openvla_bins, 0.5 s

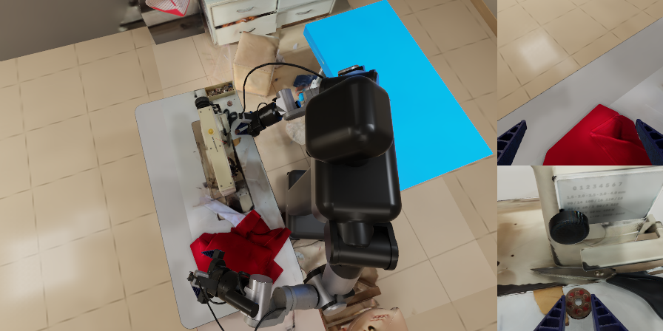R -53 -165 1164, -80 31 51, -19 -94 27, 25. L -181 366 854, -77 -7 64, 31 -91 28, 103. Camera 1123, 0 -27 -96

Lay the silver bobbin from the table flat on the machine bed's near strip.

126 147 124 128 126 119 0 128 128 128 128 128 128 255
